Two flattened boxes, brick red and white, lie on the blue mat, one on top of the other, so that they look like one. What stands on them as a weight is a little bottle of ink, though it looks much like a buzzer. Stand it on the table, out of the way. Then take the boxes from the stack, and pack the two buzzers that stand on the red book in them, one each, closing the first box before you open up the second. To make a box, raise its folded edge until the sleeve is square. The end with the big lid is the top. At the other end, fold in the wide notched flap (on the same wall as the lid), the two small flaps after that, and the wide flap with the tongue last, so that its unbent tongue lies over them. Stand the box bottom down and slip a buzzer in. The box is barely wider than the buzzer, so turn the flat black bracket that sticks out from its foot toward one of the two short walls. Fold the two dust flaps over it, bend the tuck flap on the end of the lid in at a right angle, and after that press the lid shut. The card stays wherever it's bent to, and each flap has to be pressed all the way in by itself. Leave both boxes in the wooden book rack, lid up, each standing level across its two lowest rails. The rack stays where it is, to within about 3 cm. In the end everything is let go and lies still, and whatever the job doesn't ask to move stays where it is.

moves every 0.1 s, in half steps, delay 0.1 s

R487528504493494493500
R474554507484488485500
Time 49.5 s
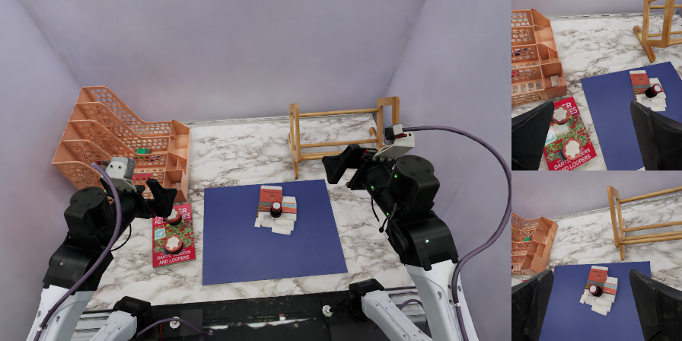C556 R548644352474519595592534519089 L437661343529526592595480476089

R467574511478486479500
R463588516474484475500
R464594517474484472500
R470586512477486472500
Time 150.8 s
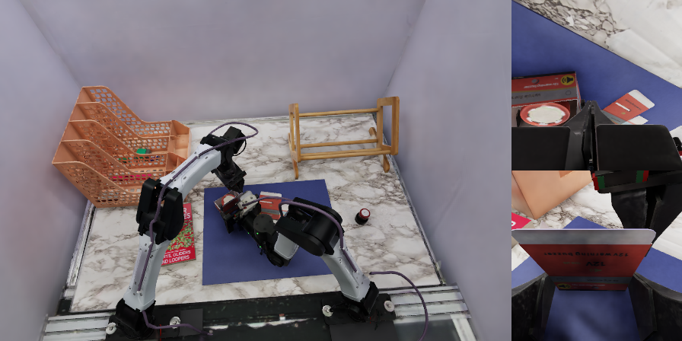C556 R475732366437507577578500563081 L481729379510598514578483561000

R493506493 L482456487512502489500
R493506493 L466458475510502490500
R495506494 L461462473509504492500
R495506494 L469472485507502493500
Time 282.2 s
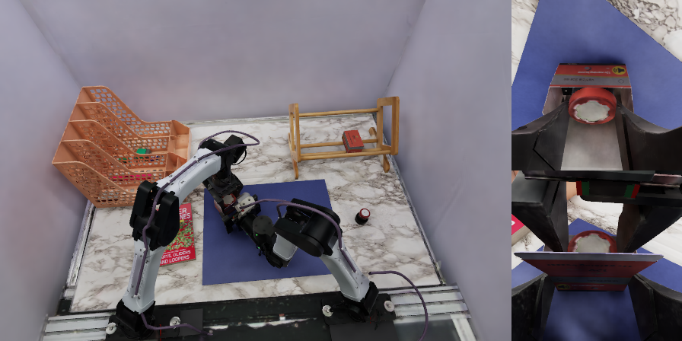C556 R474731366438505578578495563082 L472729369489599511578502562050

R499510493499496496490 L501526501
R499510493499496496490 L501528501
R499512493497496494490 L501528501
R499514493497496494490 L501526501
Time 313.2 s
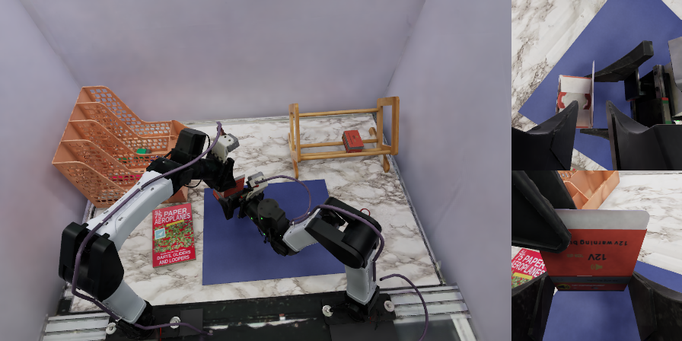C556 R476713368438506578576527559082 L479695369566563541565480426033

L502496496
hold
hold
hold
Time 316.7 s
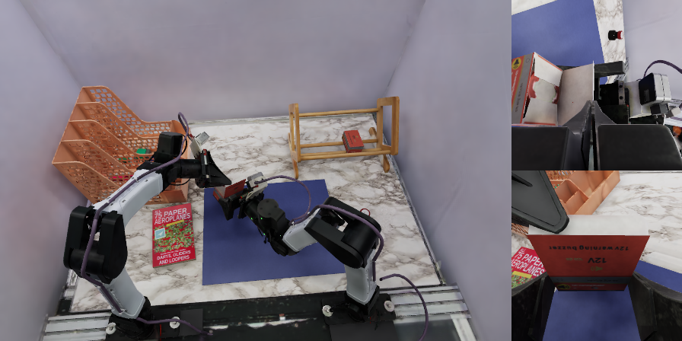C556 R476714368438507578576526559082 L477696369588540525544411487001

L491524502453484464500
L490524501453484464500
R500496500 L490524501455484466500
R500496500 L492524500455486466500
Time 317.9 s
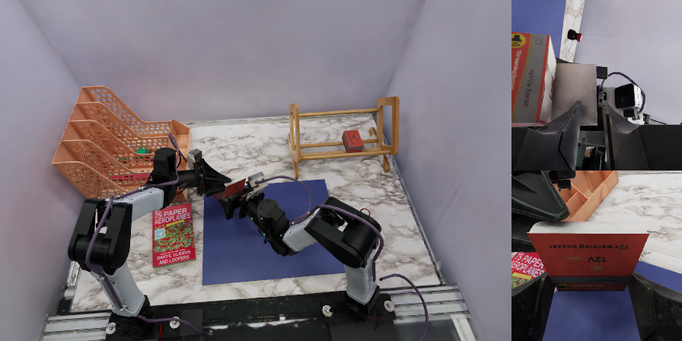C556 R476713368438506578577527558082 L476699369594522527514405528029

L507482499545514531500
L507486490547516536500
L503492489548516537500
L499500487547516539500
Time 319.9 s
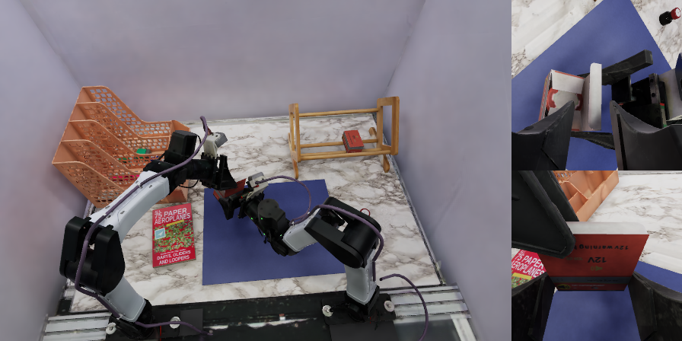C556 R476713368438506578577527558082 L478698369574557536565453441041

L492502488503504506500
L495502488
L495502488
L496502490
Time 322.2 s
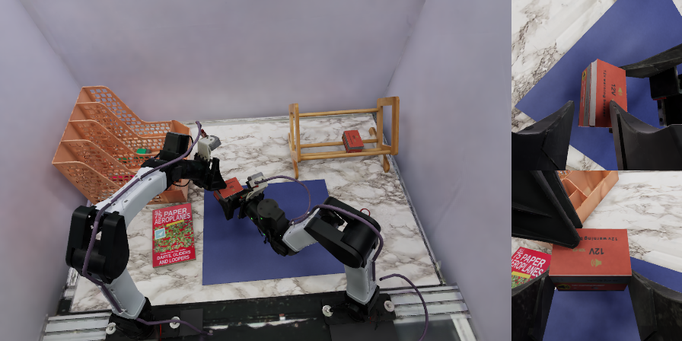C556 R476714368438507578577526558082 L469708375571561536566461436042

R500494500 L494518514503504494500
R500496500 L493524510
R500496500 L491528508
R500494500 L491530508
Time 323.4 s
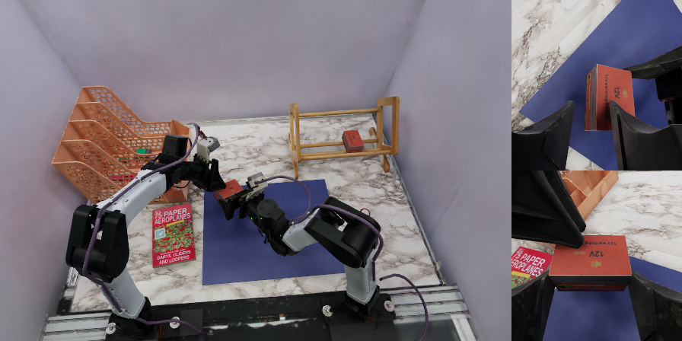C556 R476714368438507578577526558082 L468710376572559537565463434042

R500494500 L497512508
R500494500 L498510507
R500496500 L498512504
R500496500 L497510503
R500496500 L497510500
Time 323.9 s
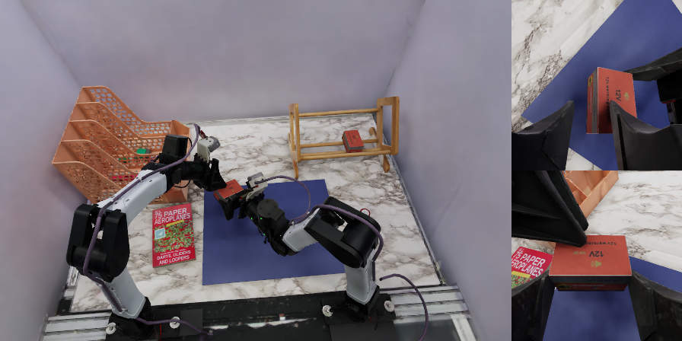C556 R476714368438507578577526558082 L469710377573558538564464432042

R500494500 L496508498
R500494500 L496508498
R500494500 L496506498
R500494500 L496506498
R500494500 L496506498
R500494500 L496506498
R500494500 L496506498
R500494500 L496504498
R500494500 L496506498
R500494500 L496504498
R500494500 L496504498
R500494500 L496504498
R500494500 L496504498
R500494500 L496504498
R500494500 L496504498
R500494500 L489476494
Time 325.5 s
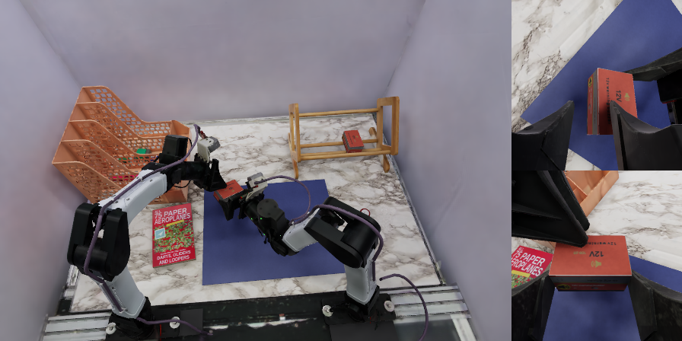C556 R476714368438508578577526558082 L469710377573557537563463432042

R500494500 L482446489503500500500
R501494501 L474418486
R504494504 L478412491508500500500
R511510506506494497490 L469392487513500499500
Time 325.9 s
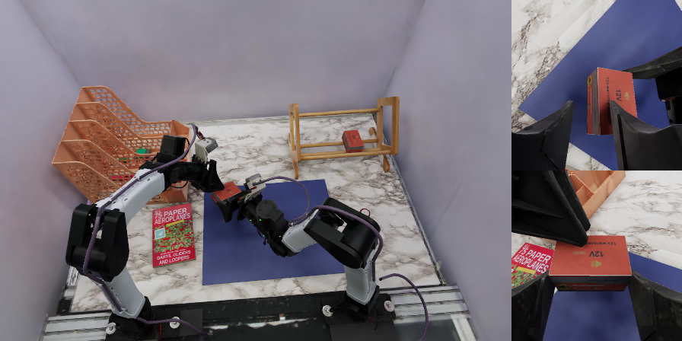C556 R474714366435507576575527561082 L466710375572560535564460435042

R515532505506484489490 L464382482517502498500
R518548502506476483490 L464380476516504496500
R524572500505472476490 L459380467516502496500
R522596491504466469490 L458382457516502496500
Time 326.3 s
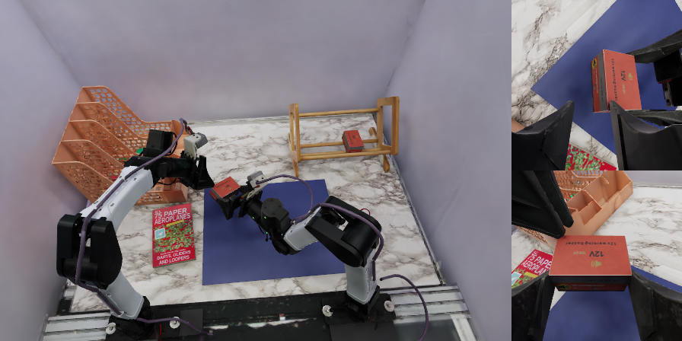C556 R475709368431498573570524567082 L459702373570562536567462436042

R511618476499460463490 L464382452517504495500
R501626469497456462490 L467396444526498498500
R498620469497454462490 L470414435531490504500
R497610470498456466490 L472438428534486507500
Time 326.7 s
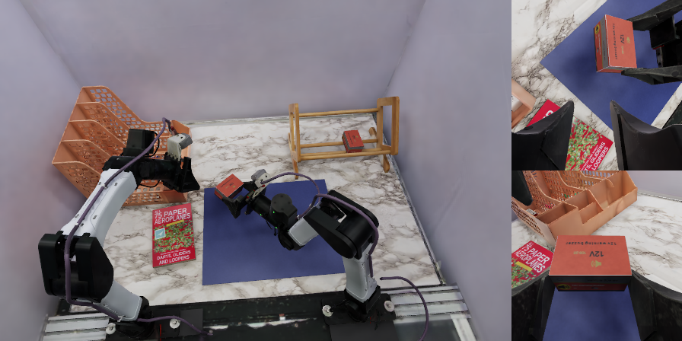C556 R477712369423496564563514577082 L449695366566564539571464439042

R498610472496456466490 L472456422531482510500
R497608473496454466490 L474462431532480508500
R495606474494454467490 L477462440532478508500
R497604476493458469490 L480464440532480508500
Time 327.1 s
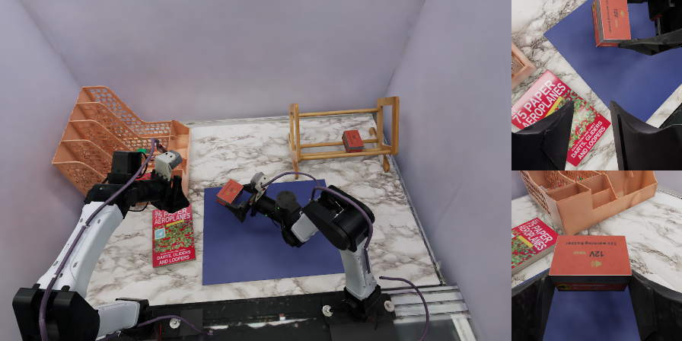C556 R478717368413498550550503587082 L443695351557567549578475443042

R498606474490460468490 L483464440531480507500
R501612472487462468490 L484470436528482507500
R502610473483468470490 L491474449523486504500
R501604475481478474490 L485474446524484505500
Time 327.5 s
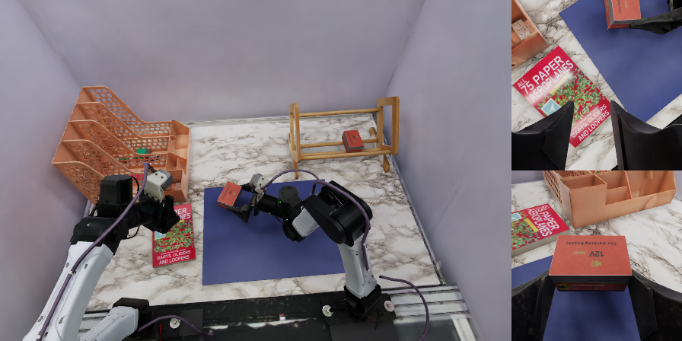C556 R478720368407500537537494593082 L437695339545566560585488449042

R501600475480484478490 L477474445527482508500
R500594476478488482490 L478478447525484507500
R501588480478490482490 L489472467521488502500
R501578483479492484490 L502472490516494496500
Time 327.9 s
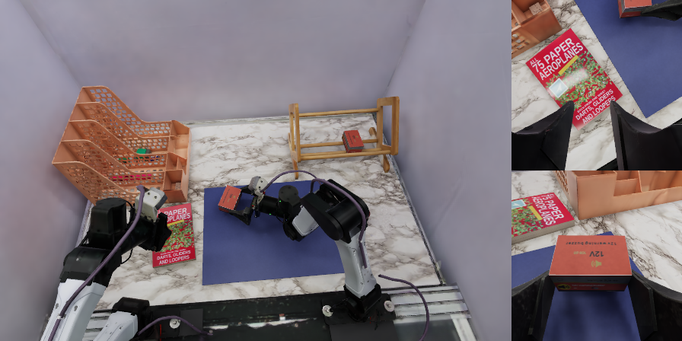C556 R478724367405502532532492595082 L432694330535563569590499455042

R502570485481494485514 L513476505510498493500
R501570486481494485507 L515476508509500492500
R501570486479494484506 L518472508510502490500
R502570485479494484500 L518470508512502489500
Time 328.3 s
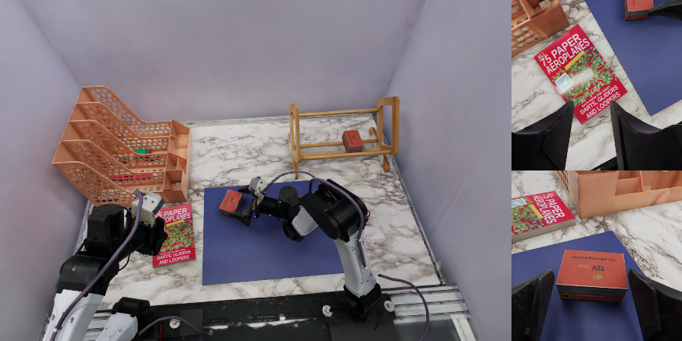C556 R478725367405502531531492595087 L431694328532563571591502458042

R503558486481496485500 L518470508512502489500
R506556486478498485500 L514472509513502491500
R506554486476498486500 L512476510510502493500
R506554486476498486500 L508478509509502495500
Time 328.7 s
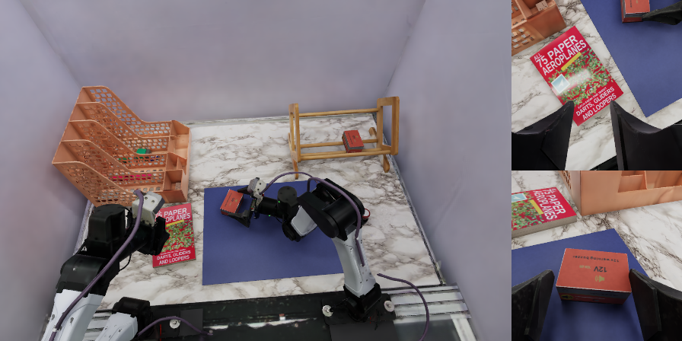C556 R477726367405503530529490595087 L432694328533562571591499458042

R508548485475498488500 L505484506506504497500
R509544481472500488500 L504488504
R511512482479500492500 L501490501
R512480481486500497500 L499492501
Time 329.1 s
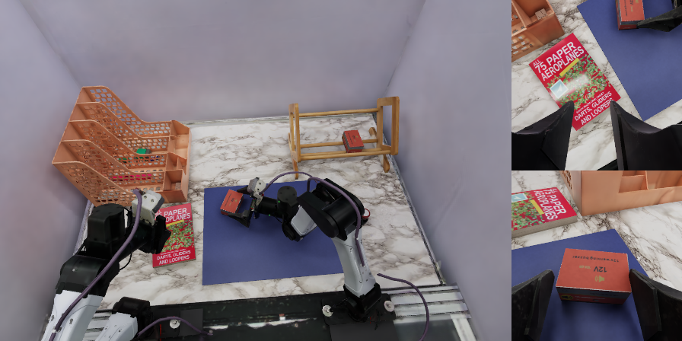C556 R477726367404503529529490595087 L433692329535559572590498457042

R512480481486500497500 L497492503
R514466479492500500500 L497494503
R511448482498500504500 L499494501
R508448482493514501500 L497496500
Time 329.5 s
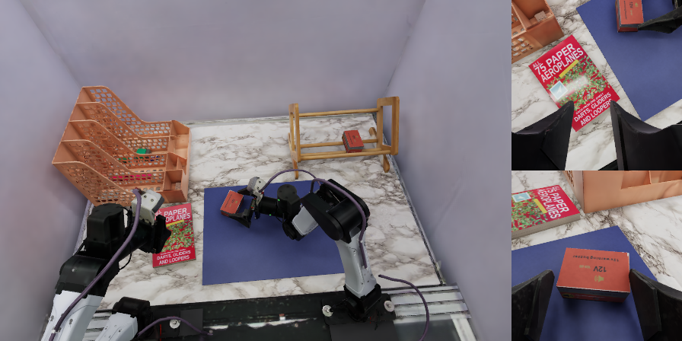C556 R478725365404506529528495596087 L434692329536559572590498457042

R504448480486528499500
R501450483482542495500
R498454486480550494500
R500458494478556493500
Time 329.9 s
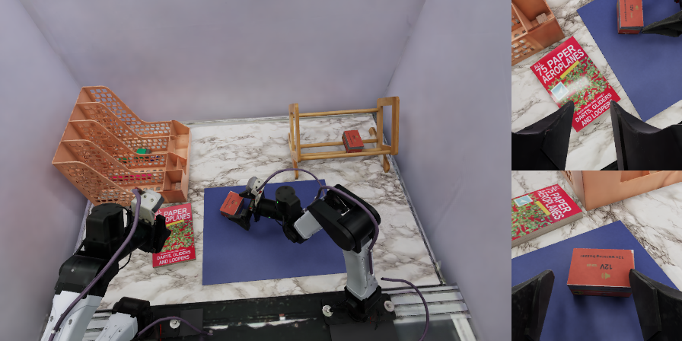C556 R477723362408513536536502593087 L434691329536558573590499456042

R506464503476560492500
R508466509475564491500
R508458512478564493500
R505450517482564495500
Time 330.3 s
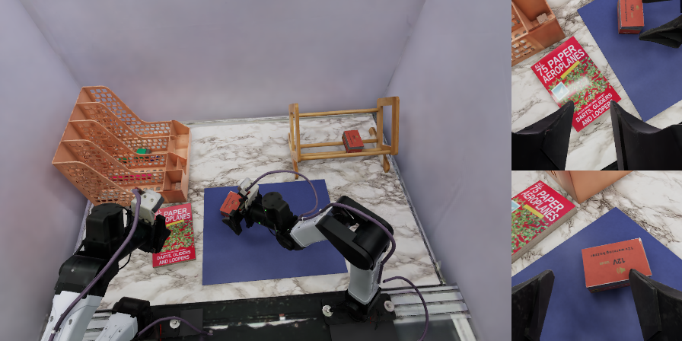C556 R476723358419527552556510582087 L433691329536558573590499456042

R505442520485564498500
R508448520483564497500
R512456516482564495500
R512468513482564492500
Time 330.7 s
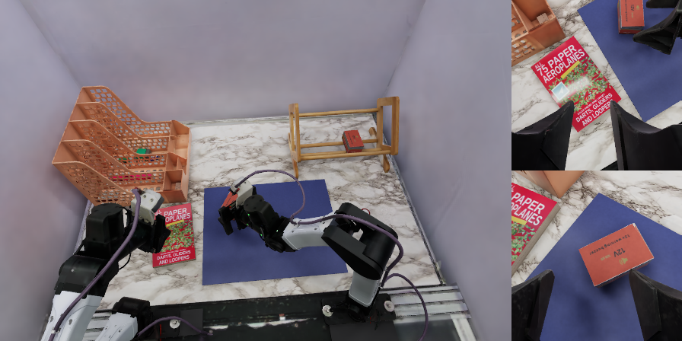C556 R475722357437541566575513565087 L433691329536558573590499456042

R512478510483564491500
R514480509483562491500
R515488508483562488500
R518494505482562487496
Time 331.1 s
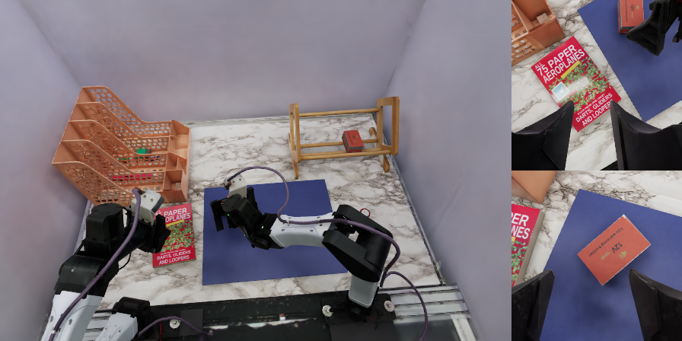C556 R473721357457552574589513543087 L433691329536558573590499456042

R518490502482562487500
R518488499482560487500
R521486499484560485500
R524488500484560485500
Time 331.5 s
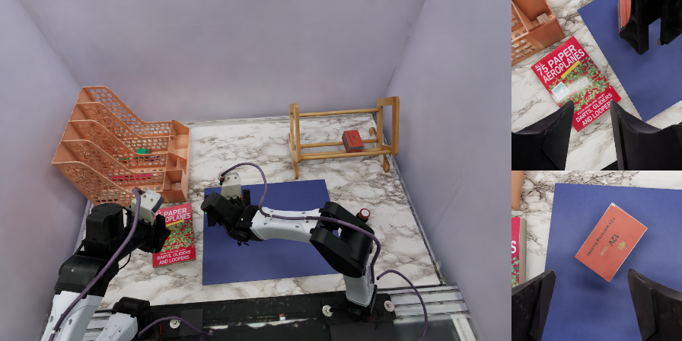C556 R472723358479564574598510518084 L433691329536558573590499456042

R527490497484560482500
R530490494484558482500
R530490491482556481500
R533490494488546484500
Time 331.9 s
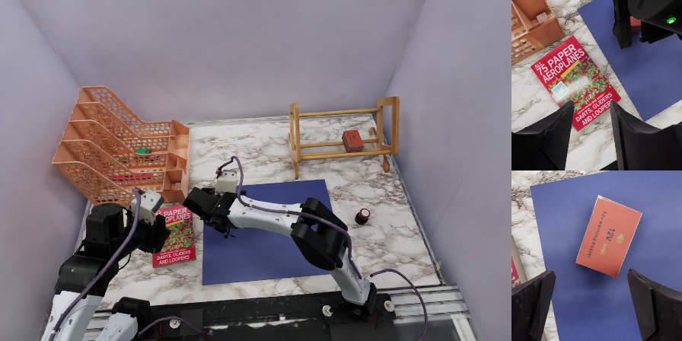C556 R470724358502574568600505492084 L433691329536559573590499456042

R534490498492534486500
R537490504498526489500
R526486511499520493500
R516482515502514496500
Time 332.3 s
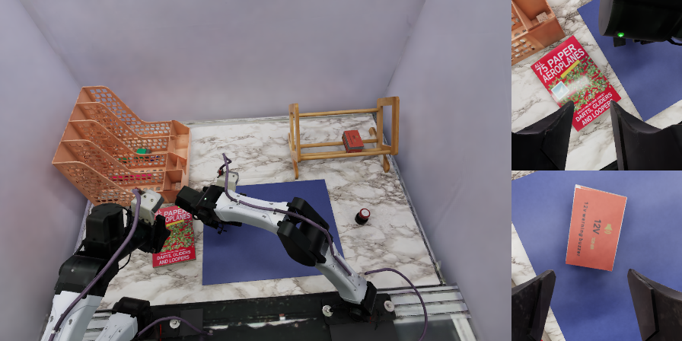C556 R472726357516578560597498477084 L433691329536559573590499456042

R512478516504510499500
R514476515504508499500
R511474515507506499500
R507474513508504500500
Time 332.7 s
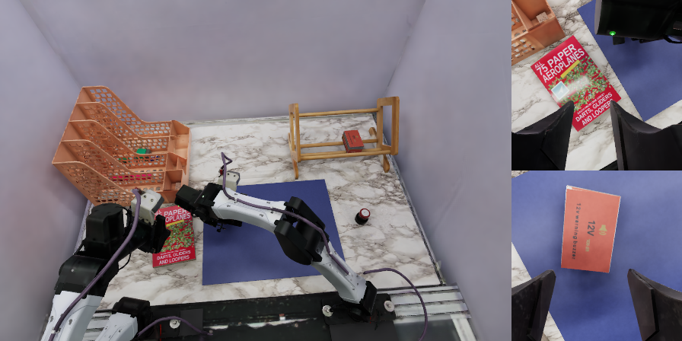C556 R473727357520579558596495473084 L433691329536559573590499456042

R507476513508504500500
R507476513508504500500
R507478513508502500500
R504478513508502500500
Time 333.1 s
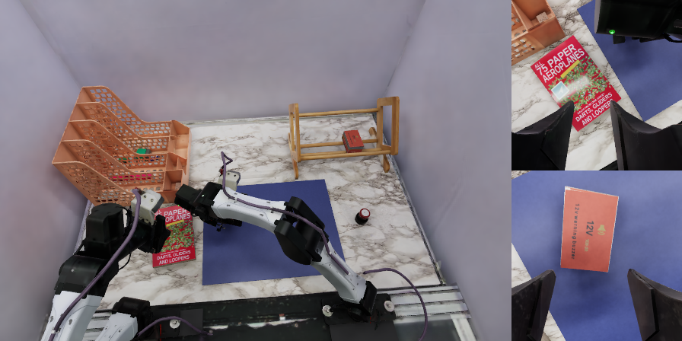C556 R473726357521579557596495472084 L433691329536559573590499456042

R504482510507502502500
R501484507
R500486503
R499486501
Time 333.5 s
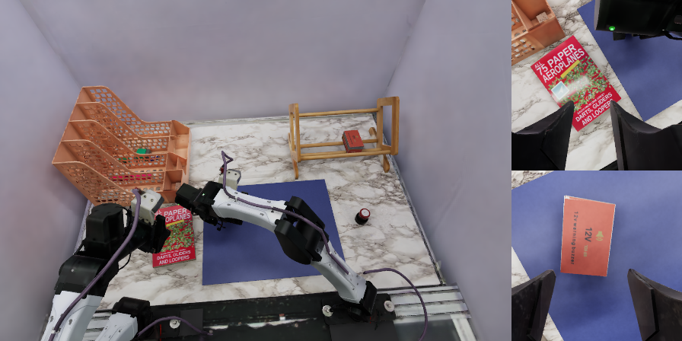C556 R474726358522578559596495471084 L433691329536559573590499456042

R497488500
R497488500
R497490500
R497494500
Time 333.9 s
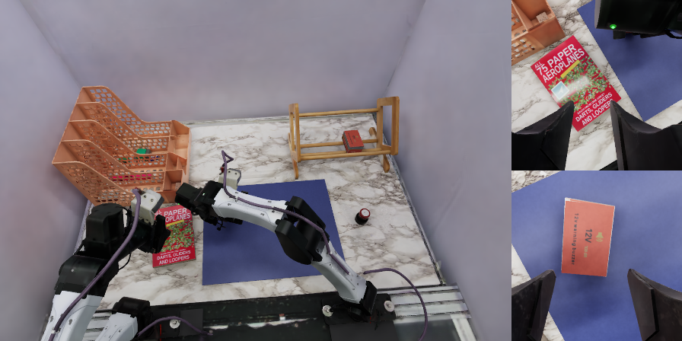C556 R474725359521577560596496471084 L433691329536559573590499456042

hold
R499504499
R499506499
R499506499
R499506499
R499506499
R499506499
R499506499
R501506499
R501506516500512497500
R503508533502526496500
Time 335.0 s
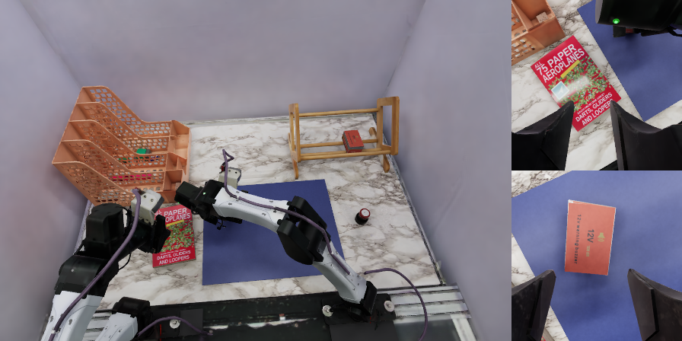C556 R473723359520577560596498471084 L433691329536559573590499456042

R504508531502526496500
R515524519499518490500
R534550504492508483500
R530556505492500483500
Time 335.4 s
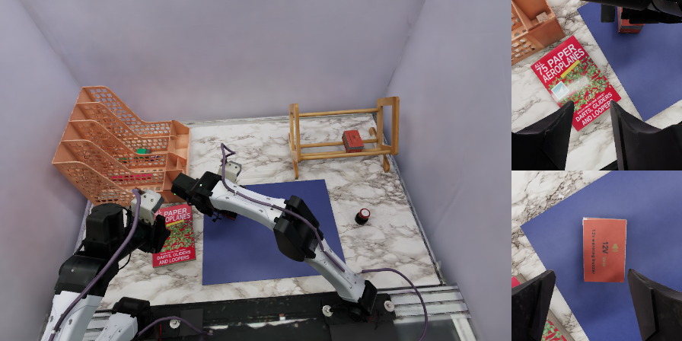C556 R471721364522577560592504461084 L433691329536559573590499456042

R525560509494498484500
R525566512494496484500
R519562512493496487500
R514556509495496488500
